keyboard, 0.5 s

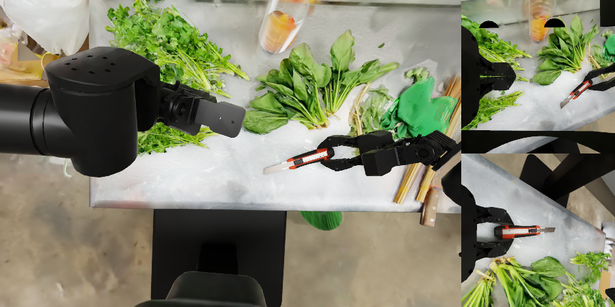R 281 726 -34, -51 85 -13, -25 -1 97, 37. L -34 604 79, 24 96 14, -30 21 -93, 0. Camera 749, 2 100 -4, 100 -2 0

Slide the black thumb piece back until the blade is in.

R> x37 L> d39 f10 s46 k4 q9 l11
